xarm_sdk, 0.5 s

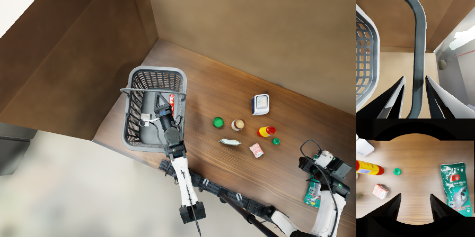R 329 -297 190, 41 -2 -91, -6 -100 0, 62. L 283 500 423, 71 69 15, -18 -3 98, 40. Camera 92 328 1199, 17 7 -98, 41 -91 0
right.set_servo_cartesian([328.7, -297.0, 190.4, -179.9, -24.1, -3.7])
right.set_gripper_position(511)
left.set_servo_cartesian([283.4, 500.1, 423.4, 81.4, 6.2, 133.5])
left.set_gripper_position(330)

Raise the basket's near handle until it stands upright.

right.set_servo_cartesian([328.5, -297.0, 190.1, -179.9, -24.1, -3.7])
right.set_gripper_position(513)
left.set_servo_cartesian([236.4, 492.4, 407.6, 90.1, -5.0, 136.3])
left.set_gripper_position(329)
